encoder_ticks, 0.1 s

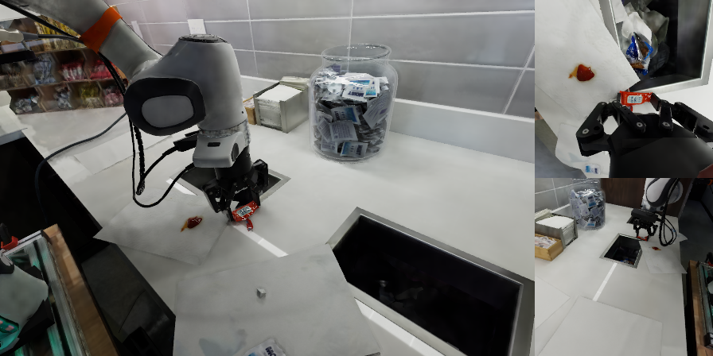R joints -16 12 -8 -139 4 151 72, 449 -204 11, 0 0 -100, 99 -17 0, 67. Camera 219 -575 408, 52 62 -59, 71 -70 -11
1870,2182,1953,464,2096,3769,2864,67

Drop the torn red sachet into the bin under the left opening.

1870,2130,1950,465,2080,3719,2874,59
